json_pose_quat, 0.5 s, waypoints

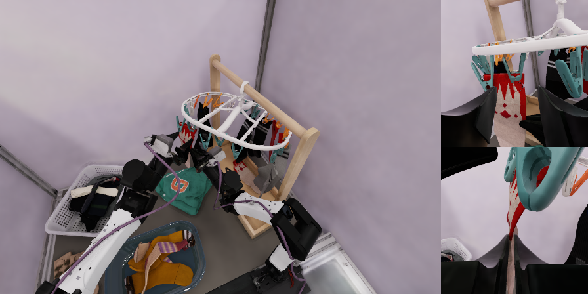R 440 -129 365, 81 32 49, 36 -93 1, 4. L 419 -101 459, 57 -75 33, -74 -64 -19, 49. Camera -59 -41 916, 63 -26 -73, -38 -92 0
{"right": {"position": [0.440, -0.129, 0.365], "rotation": [0.158, -0.495, -0.096, -0.849], "gripper": 0.004}, "left": {"position": [0.419, -0.101, 0.459], "rotation": [0.286, 0.490, -0.311, 0.762], "gripper": 0.049}}

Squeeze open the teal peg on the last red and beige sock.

{"right": {"position": [0.440, -0.128, 0.361], "rotation": [0.159, -0.500, -0.097, -0.846], "gripper": 0.000}, "left": {"position": [0.422, -0.102, 0.458], "rotation": [0.285, 0.492, -0.308, 0.763], "gripper": 0.050}}
